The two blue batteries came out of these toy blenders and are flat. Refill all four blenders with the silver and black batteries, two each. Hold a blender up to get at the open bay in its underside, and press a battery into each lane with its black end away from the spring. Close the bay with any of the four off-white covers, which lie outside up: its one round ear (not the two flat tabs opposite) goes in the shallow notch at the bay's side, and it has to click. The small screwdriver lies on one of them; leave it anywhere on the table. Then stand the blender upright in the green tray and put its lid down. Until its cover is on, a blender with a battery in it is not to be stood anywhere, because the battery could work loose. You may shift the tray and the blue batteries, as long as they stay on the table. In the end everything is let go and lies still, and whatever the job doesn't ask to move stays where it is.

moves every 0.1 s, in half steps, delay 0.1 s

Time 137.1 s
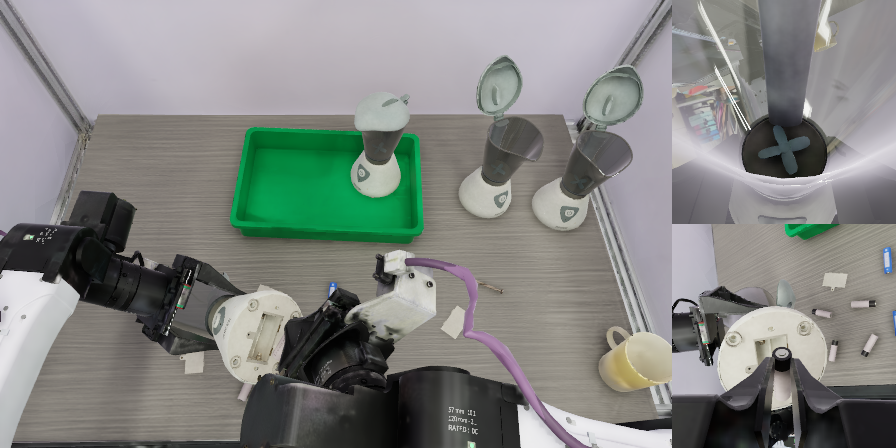C560 R494622294475551582580559487014 L471646303574568499532467589061

R497492508504502502490
R497490508504502502490
R497492508504502502490
R497492508
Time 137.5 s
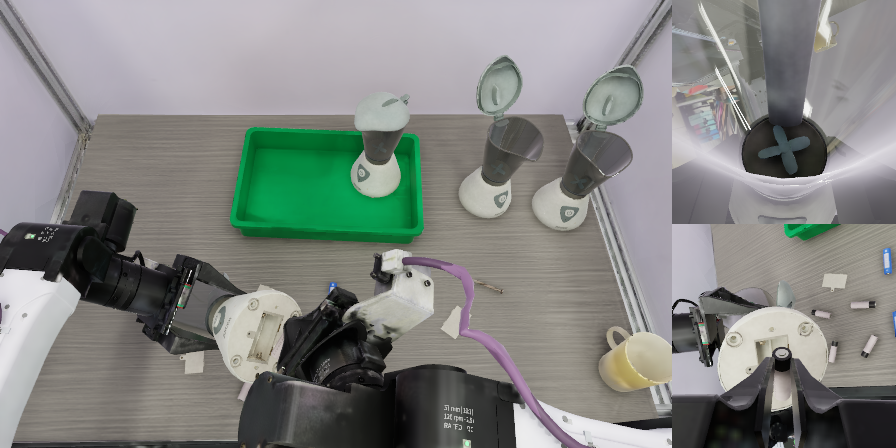C560 R493622294475551582580559487014 L471647303574568499532468589061

R500492506
R500494502
R500494500
R500496500
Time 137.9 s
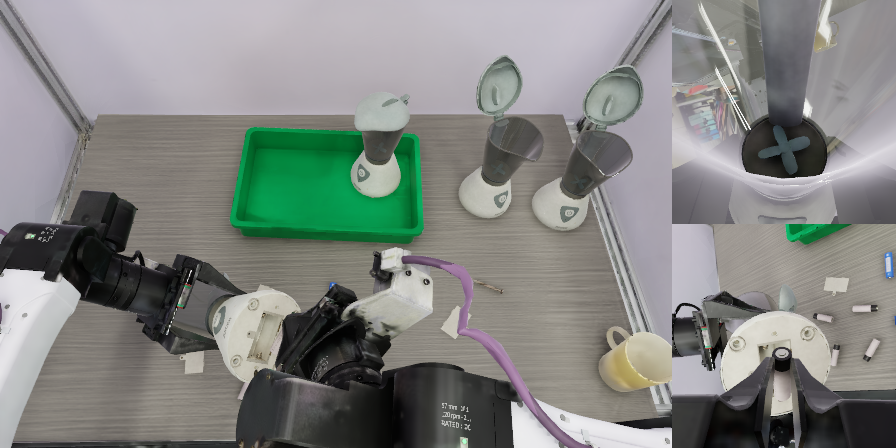C560 R493621295476550583580559488014 L471647303574568499532468589061

R500496500
R500496498
R500496498
R500496498
R500496498
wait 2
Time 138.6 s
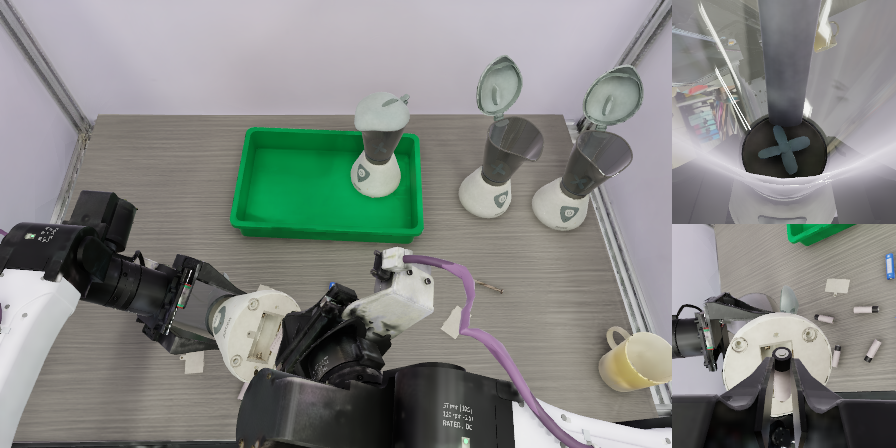C560 R493621295476550583579560488014 L471647303574568499532468589061

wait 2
R502508498508506505490
R504516498516512507490
R500522502516512507490
R494518502512508507490
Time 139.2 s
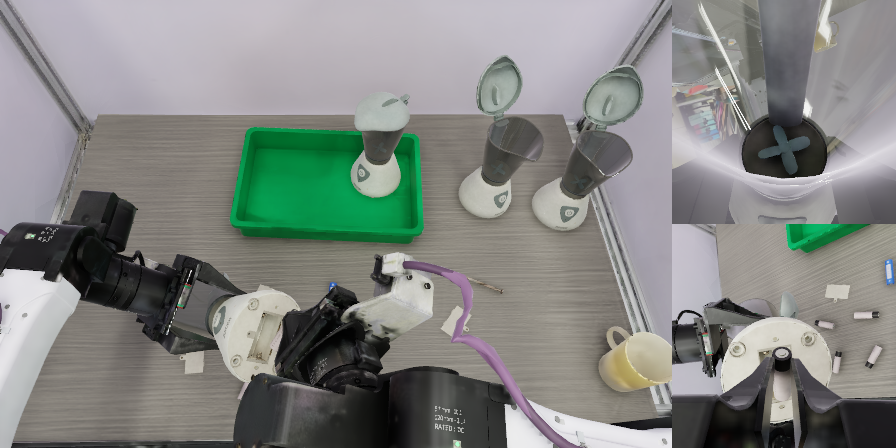C560 R493624295479546586580559488014 L471647303574568499532468589061

R494502506507504511490
R493500508503502510490
R493508508502502506490
R493510510
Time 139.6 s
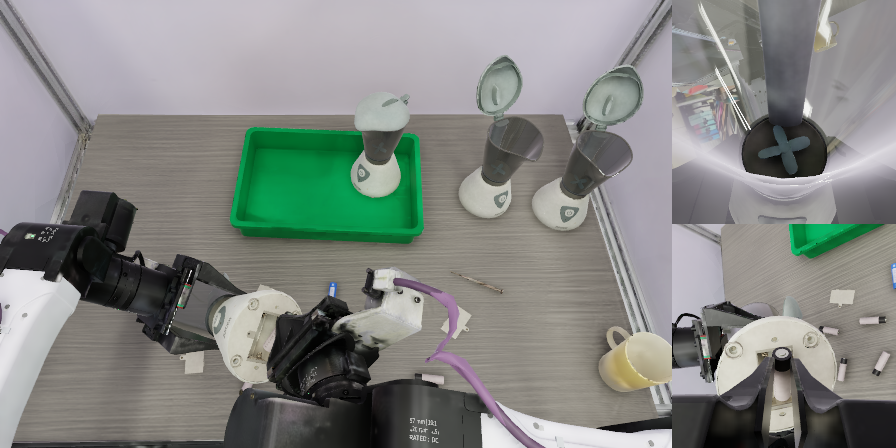C560 R491625296478543588577563488014 L472647303574568499532467589061

R497514508
R499520508
R505528508500500494490
R512530505500498494490
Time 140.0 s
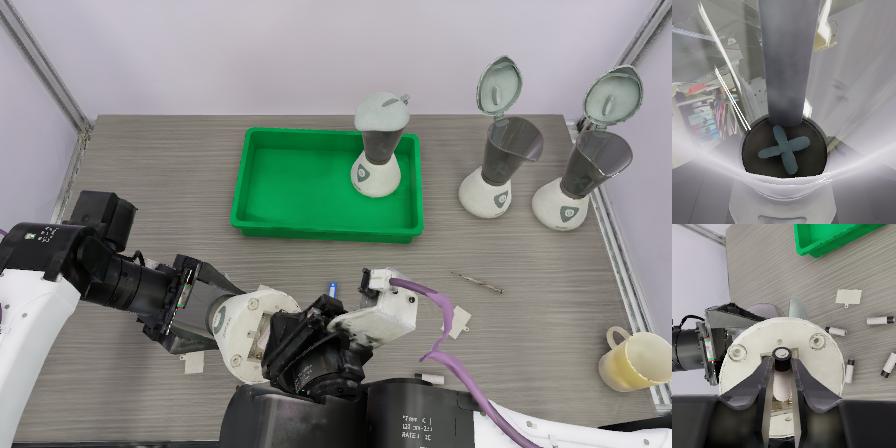C560 R489626297478543588576564488014 L472646303574567499532467589061

R514532505500498494490
R514528505500498494490
R512526507500498494490
R512532507499498492490
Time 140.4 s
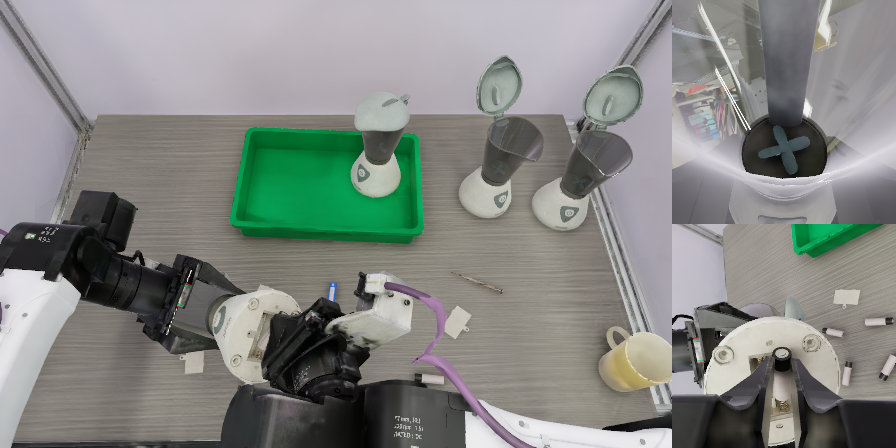C560 R489628298478542588576564489014 L472647303574568499532467589061

R510536507499498492490
R506540504499498492490
R502542498499498492490 L500498494
R501544492499498492490 L502496494
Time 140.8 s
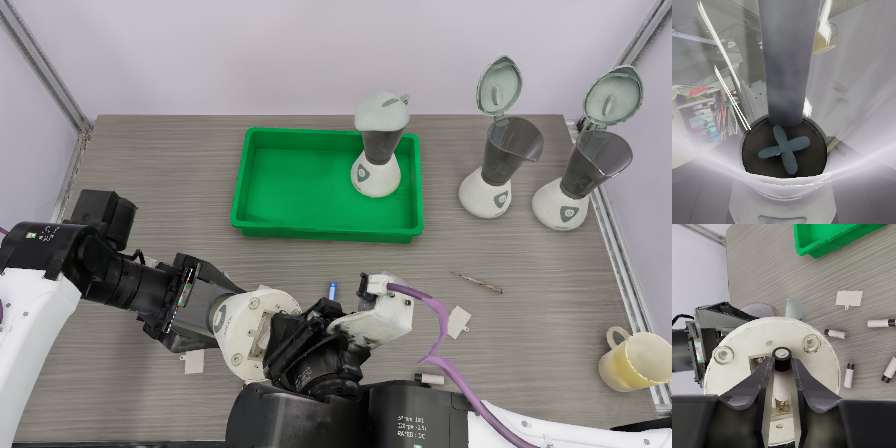C560 R489629298477541588575565489014 L471647304573568499532467589061

R493548479495496492490 L502496494
R488552465491492491490 L502494494
R485558455484490493490 L504494494
R480562446480486493490 L504494494
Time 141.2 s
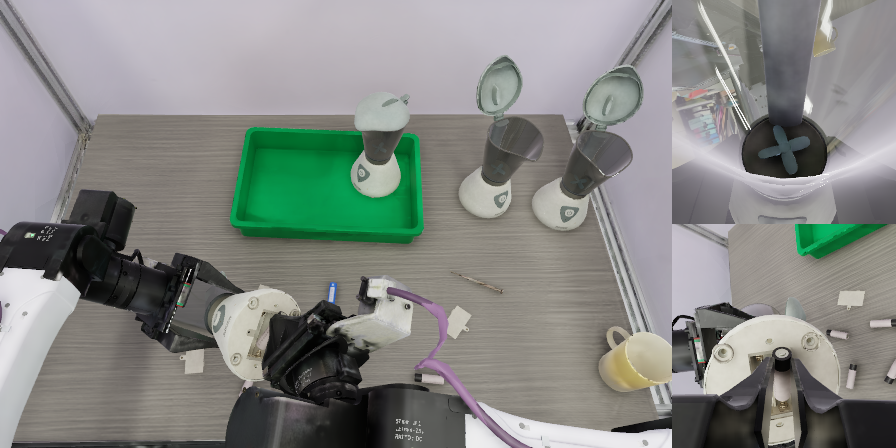C560 R488630297477540588574566490014 L471647303573569499532468589061

R481564451479486490490 L502496496
R477564450475480490490 L504496500
R474566446471474490490 L504496502
R475564450473474488490 L504496502
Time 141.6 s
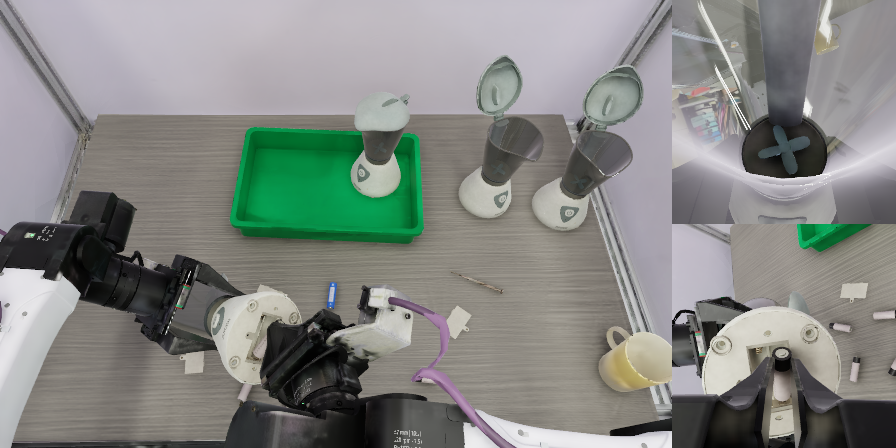C560 R488630296476541588573567489014 L471647303573569498533468589061

R473566450467468488490 L504496502
R471564454463464489490 L504496502
R471570456461460489490 L504496502
R469574458461458489490 L504496502
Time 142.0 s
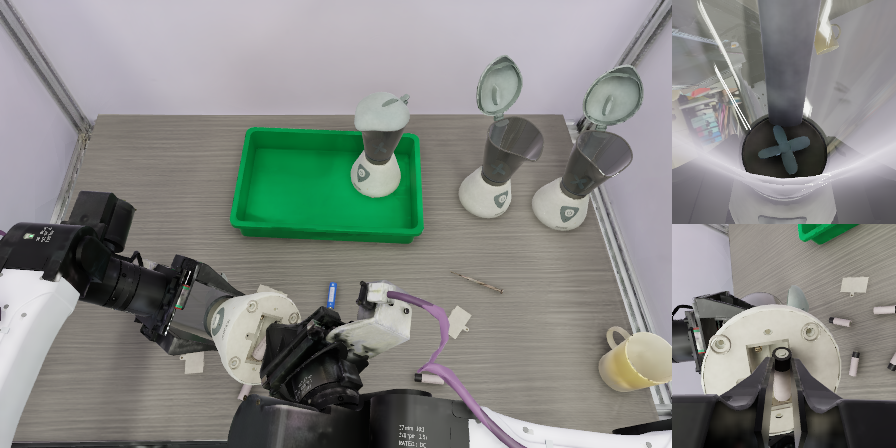C560 R488630296473545585574567489014 L471647303573569499532468589061

R469578460465458489490 L502498500
R469580462465460489490 L502498500
R469580462469464488490
R471578458471468488490 L502496498
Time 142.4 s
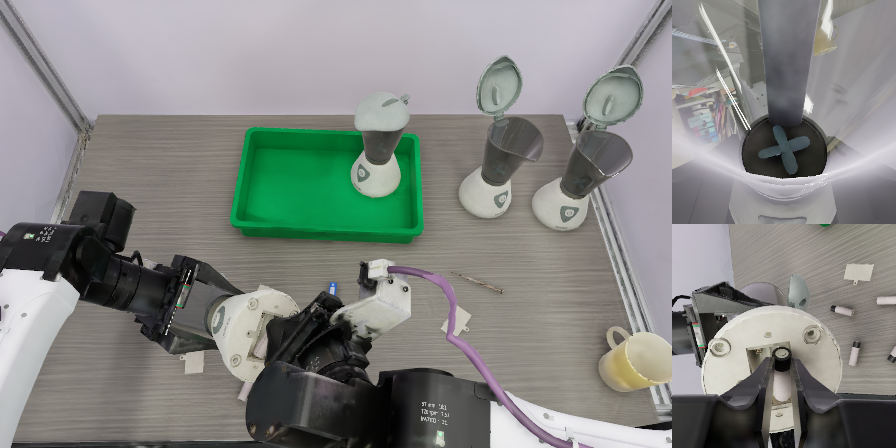C560 R487631297466549580574567491014 L471647303573569499531468589061

R471576456475472488490 L502496498
R473576454475474488490 L502496496
R473576454475476488490 L502496496
R473576454475476488490 L502496496
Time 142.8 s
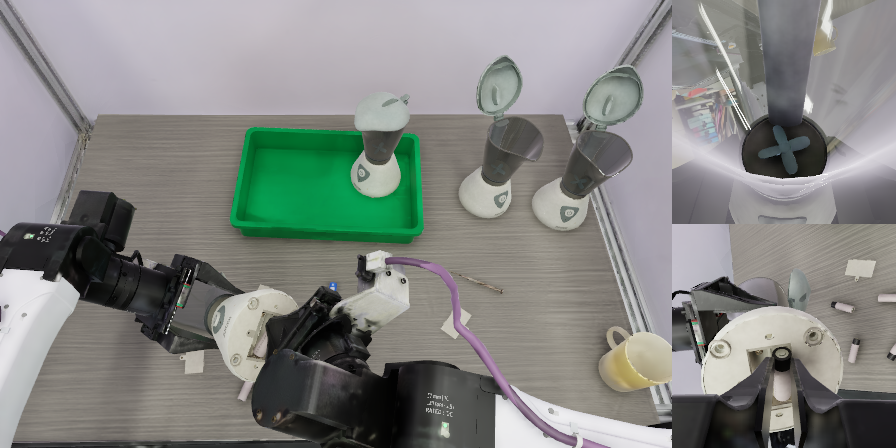C560 R487631297464550579574567491014 L471647303573569499531468589061

R473576454475476488490 L502496498
R473576454475476488490 L502496498
R473576454477476488490 L502496498
R480558469479480486490 L502496498
R485538483483482485490 L502496498
R488528493485486485490 L502496498
R494518500489488485490 L502496498
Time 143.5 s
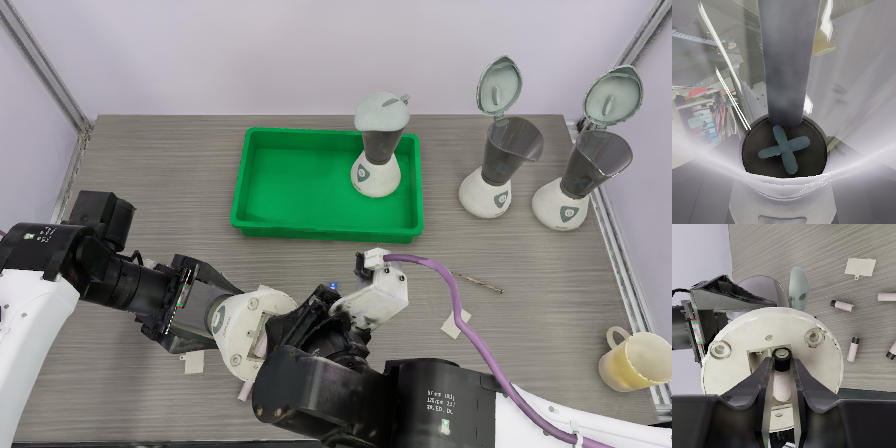C560 R487631298464551578576565492014 L471647303573568499531467589061

R492524495489490489514
R490528493489490491508
R491530491491492491507 L498504498
R491534491491492491500 L496506498
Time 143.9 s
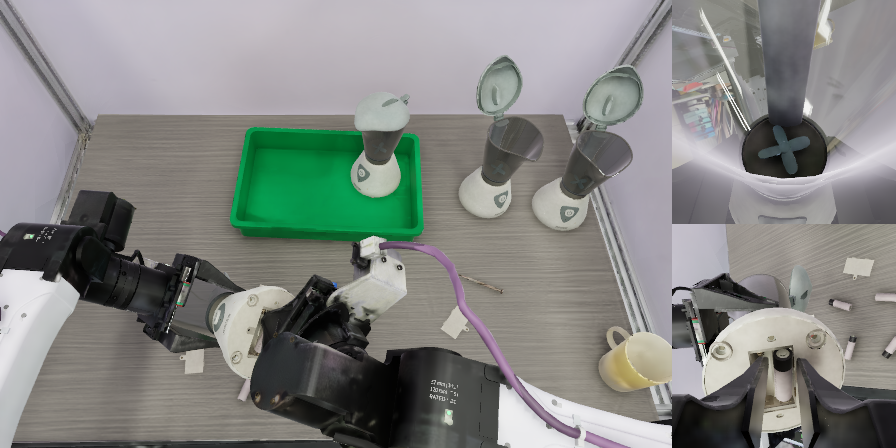C560 R487629298463552577577564493022 L472646303575566499530468590061

R491534491491492491500 L496506498
R491534491491492491500 L496506498
R491532491491492491500 L496506498
R497522488493496491508 L496506498
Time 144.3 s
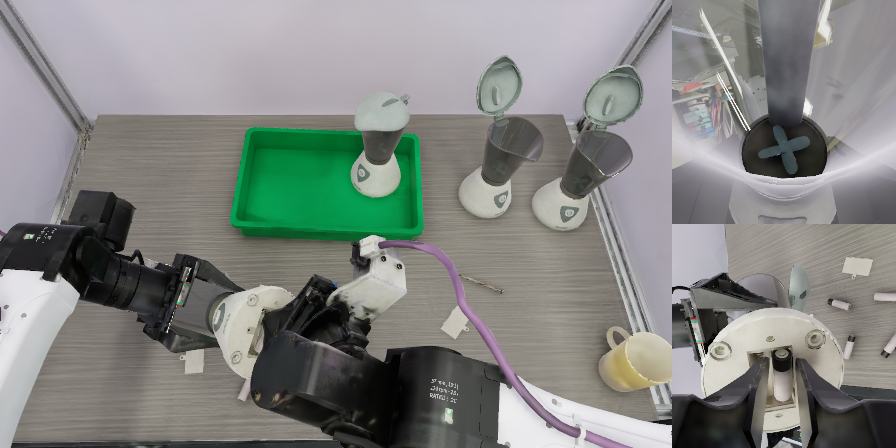C560 R487629298463553577577564493022 L472646303575566499530467590061

R505510486495498492508 L496506498
R513500481497500492511 L496506498
R524492478497502492506 L496506500
R530482472490494495500 L496508502
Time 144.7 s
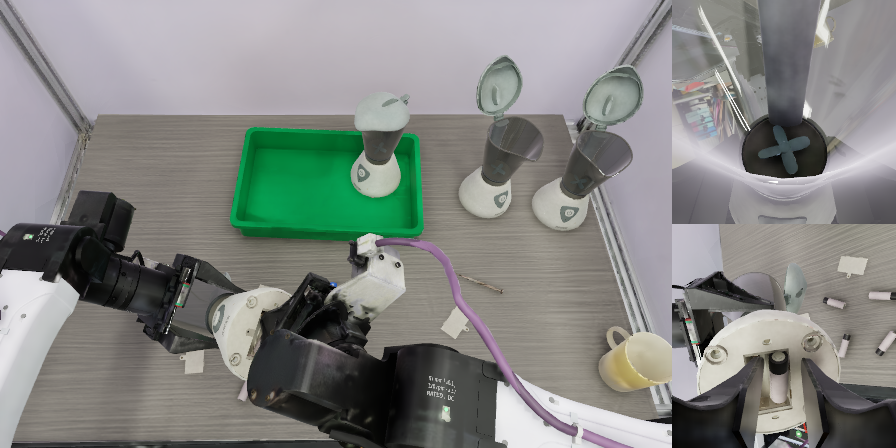C560 R488630297465555576579561492033 L472645302576565499530467589061

R530472466484488501500 L496512506500500506490
R524476466474478504500 L495514508499500508490
R517480463463468509500 L495514510499500508490
R512484469471470512493 L495512510500498506490
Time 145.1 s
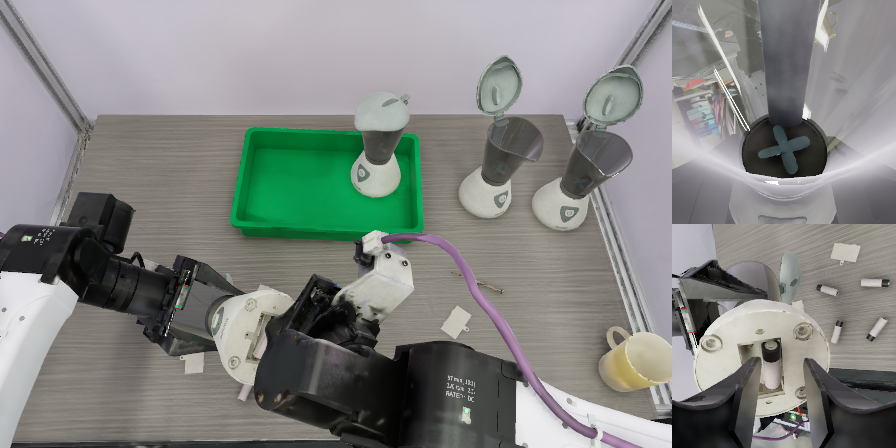C560 R490628295462562569580559491033 L472645302576565498531466589061

R510482471483474513493 L493512510500498506490
R502484468495476516476 L493512508502498506490
R496492476501480518481 L495510508502498506490
R487504487503482518486 L496506506
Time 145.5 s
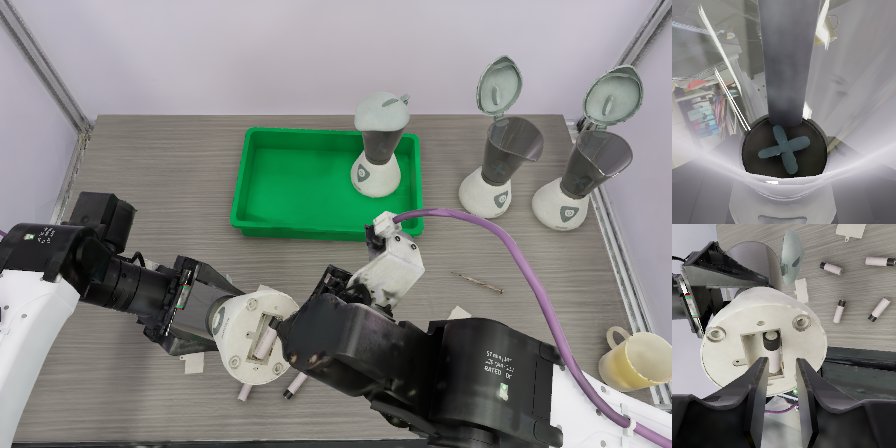C560 R492627293455564562578562493008 L472646302575567498531468589061

R478502494505484518500 L498504504
R478496496505488516500 L500502504
R478492496503490516500
R482490497501492514500
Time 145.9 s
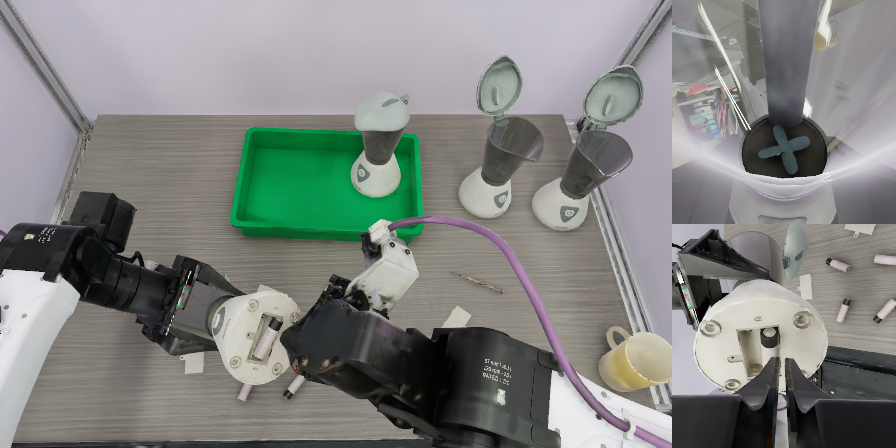C560 R490630294450561561576565498006 L471647303574568499532467589061

R484494499501492512500
R488494497501492510500
R488500495499492508500
R486502495499492508500
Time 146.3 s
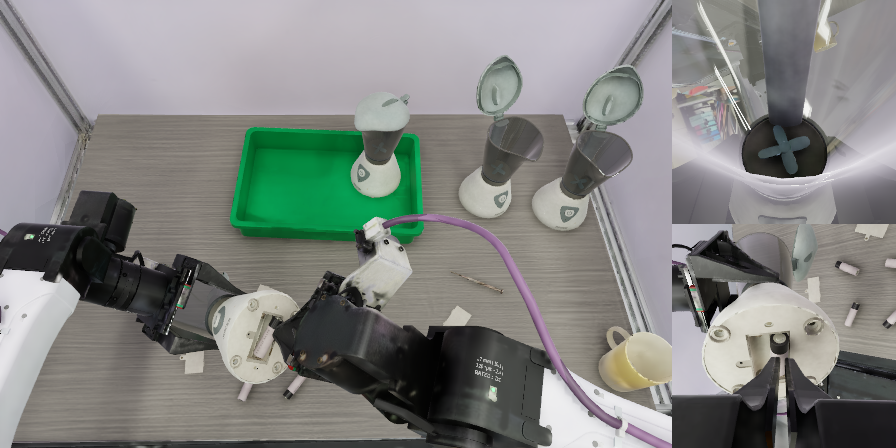C560 R488630295448560561575566499006 L471647303574568499532467589061

R488502495499494508500
R490502493500494506500
R493500491498494506500
R495498492498494506500
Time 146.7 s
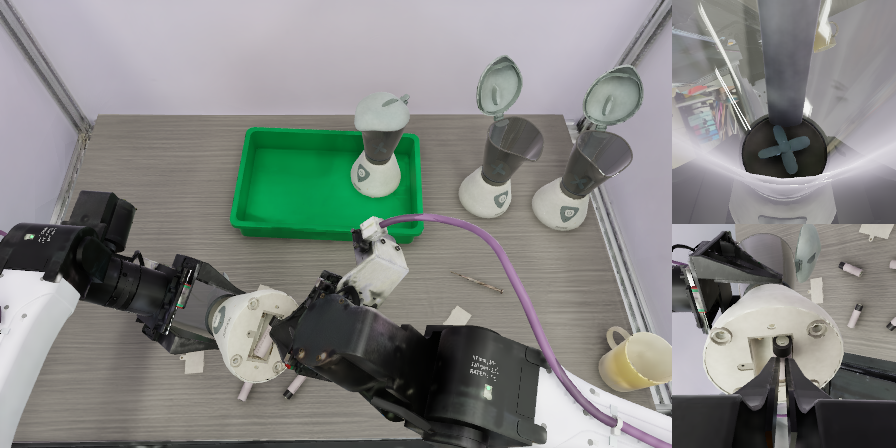C560 R487630295447559561574567499006 L471647303574568499531467589061

R495498492498494506500
R495498492498494506500
R497500492500496504500
R500498494
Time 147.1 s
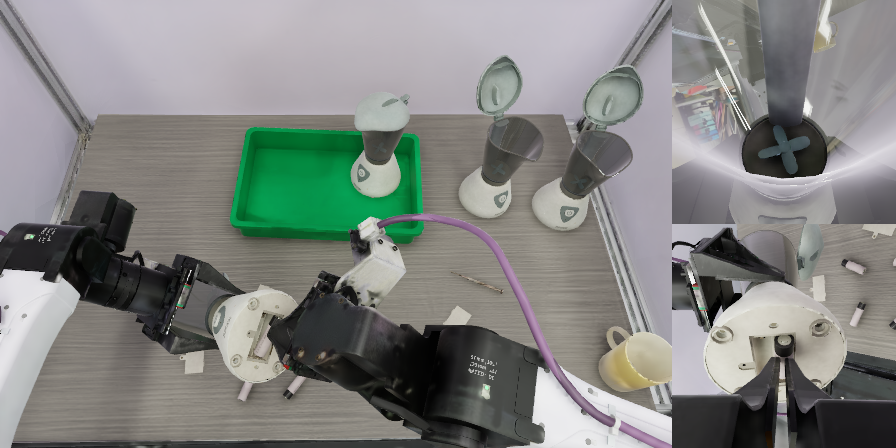C560 R486631295446559560574568500006 L471647303574568499531467589061

R502492496
R502490496
R502492496
hold
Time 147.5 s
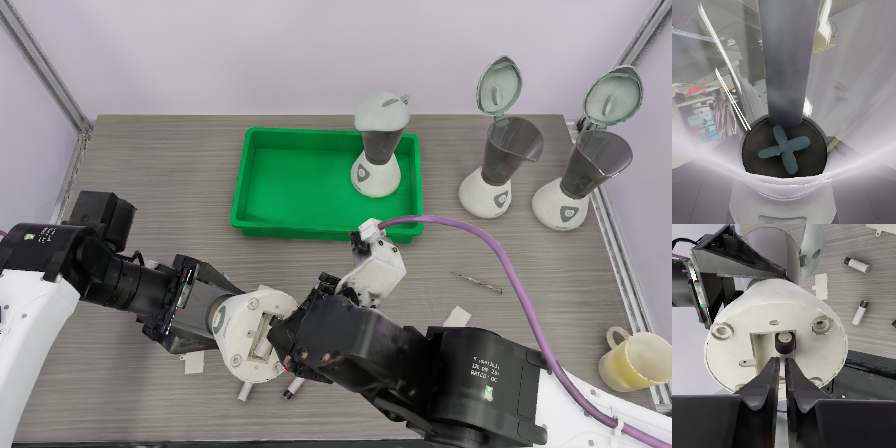C560 R487630294445558560573569500006 L471647303574568499531467589061

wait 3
R500504502
R498508504
R496512504498500498500
R494516504498500496500
R490518503
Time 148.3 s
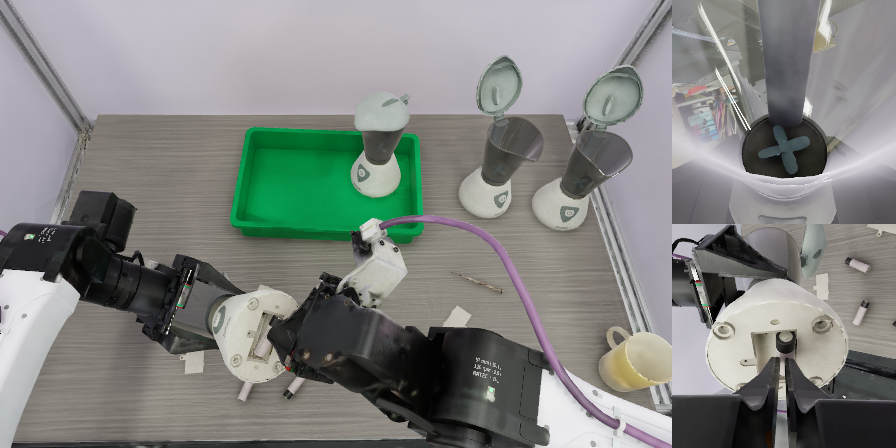C560 R487630294445558560573569500006 L471647303574568499531467589061

R486522503498500494500
R482526505497500492500
R480530505497500492500
R481528507497500492500
R482524505496500494500
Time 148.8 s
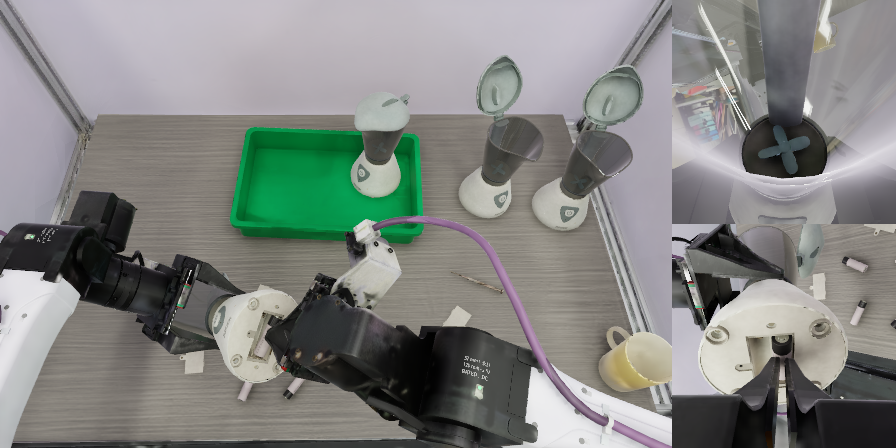C560 R486632295446559560574567500006 L471647303573568499531467589061

R479524507497500492500
R478526504497500492500
R478526504497500492500 L500496500
R482520505498500494500 L500494498
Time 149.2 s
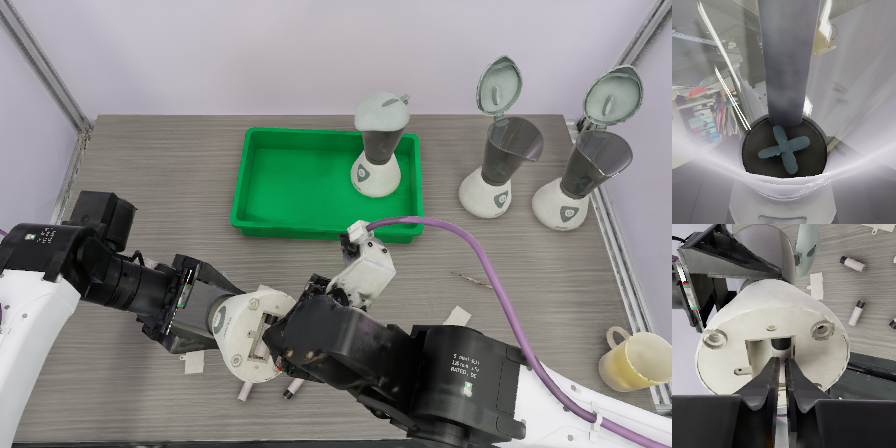C560 R485633295447561559575566500006 L471647303573569500532467589061

R484518505 L502492498
R484518505 L502492498
R484518505 L502492498
R485518507 L502492498
R485518507 L502494498
R486516505 L504494496
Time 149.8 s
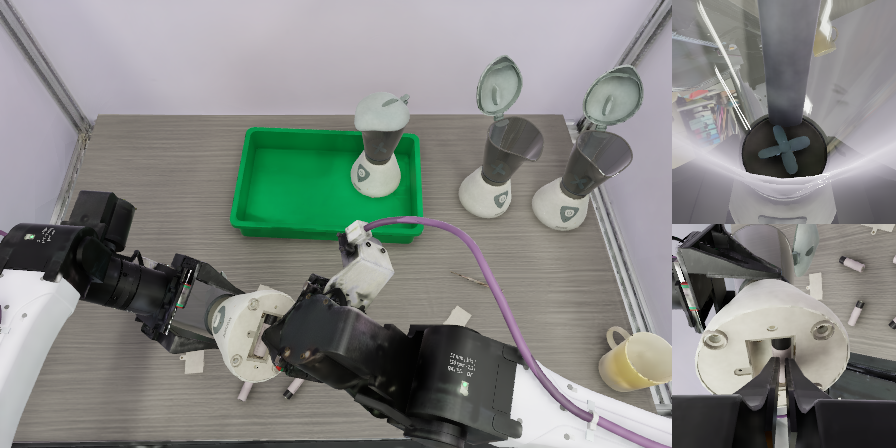C560 R484634295447561559575566500006 L471648304573569500532467589061

R488516503 L504492496
R490514501 L506490494
R490514503 L506490494
R490514503 L506490494
R502504494 L506490494
R515494485 L506490494
R532480474 L506490494
R551466463 L506490494
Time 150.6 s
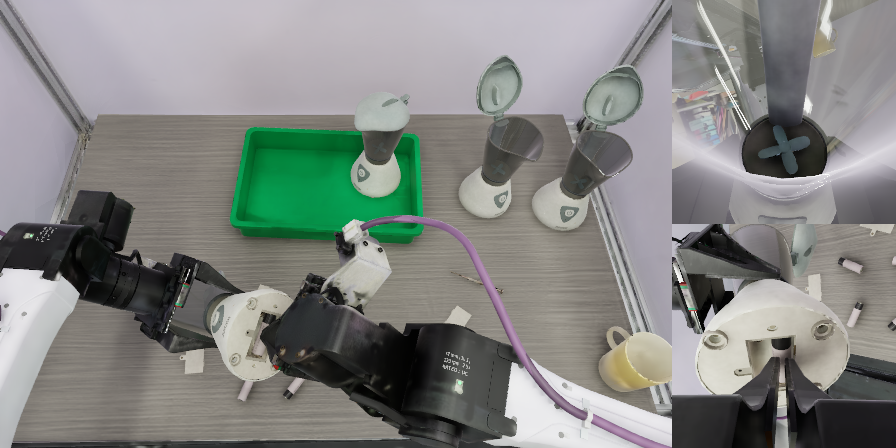C560 R484634295448561559576565500006 L470648303572569500532467589061

R563466456498496494500 L506492496
R573466457499494490500 L502496502
R574488467499484480512 L496502506
R568506473500474472512 L493508508503498508490
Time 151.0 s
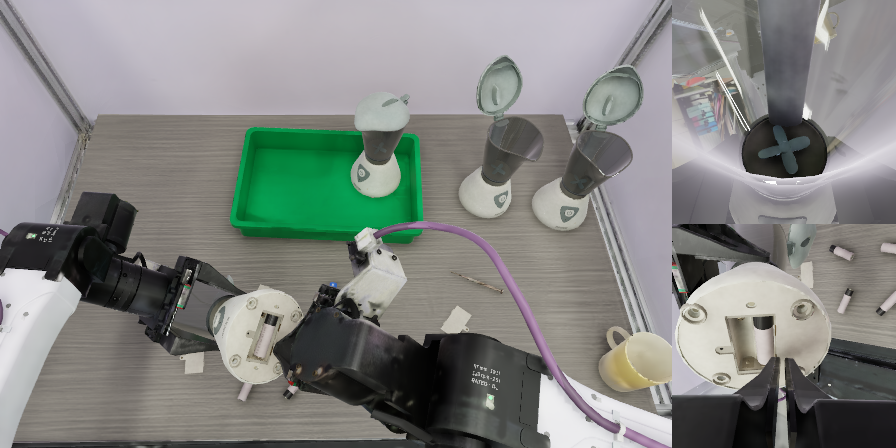C560 R491631290449564557578562501008 L472645302576565497531468590061

R560530478500464466520 L493508508505500508490
R553544482499460464512 L493508508505500508490
R551552490499456464508 L494510506505500508490
R549564489497452462500 L494510506503500508490
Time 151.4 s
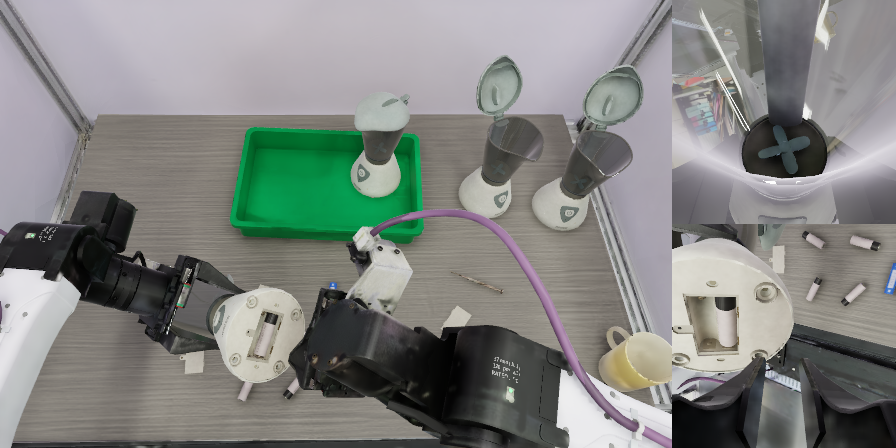C560 R496636289450571549586550514027 L472645302576565498531468589061

R549572491497450462500 L494510504502500506490
R545574493497450462500 L496508502
R544576497497448464500 L498504502
R542578499497448464500
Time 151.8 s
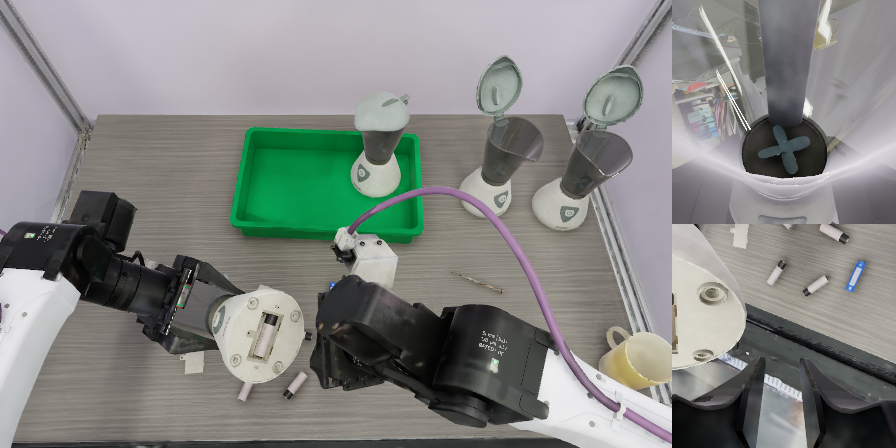C560 R501645291454580539588535532027 L472646303574567498531468589061

R544582503495448464500
R544580505495448464500
R546578503495446464500
R550576502494446466500
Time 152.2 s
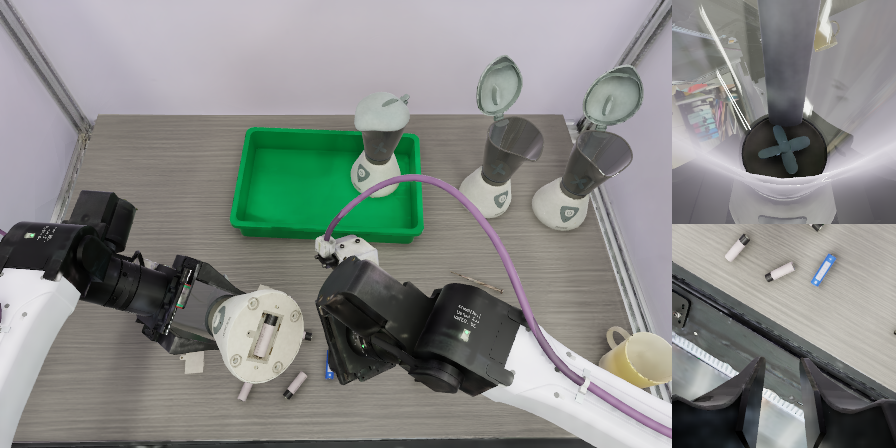C560 R506656295460587529584522550027 L471646303574568498531468589061

R556574496492446465500
R561574494490446465500
R561570490490448465500
R563568486490448465500
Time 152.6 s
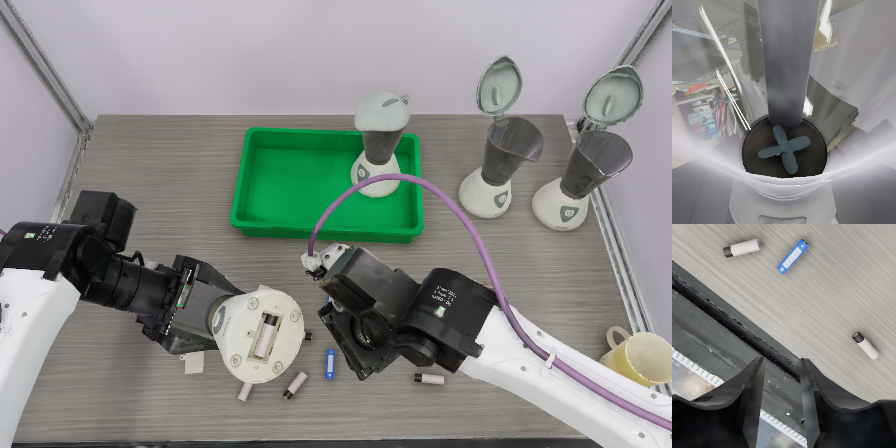C560 R513666297469593520573510568027 L471646303574568498531468589061

R565566485488448465500
R567564487488448465500
R567562489488448465500
R569562489488446465500
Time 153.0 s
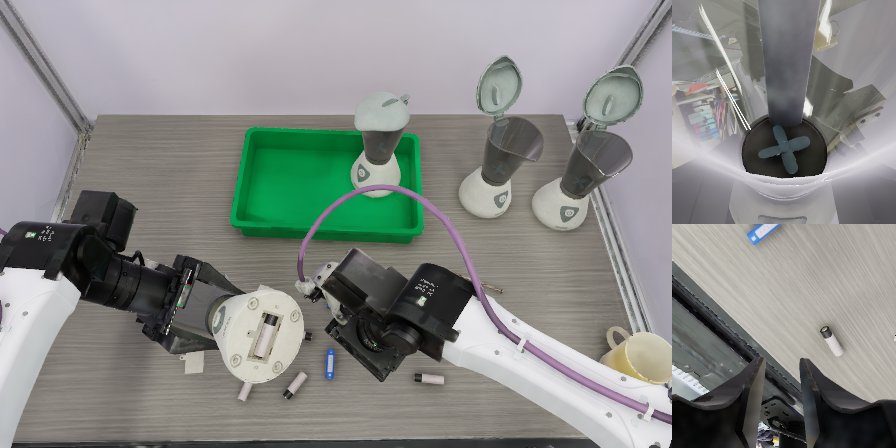C560 R520675298479597512556501583027 L471647303574568498532468589061

R569560491488446467500
R571558493488448467500
R569558495488450467500
R565554495488452469500
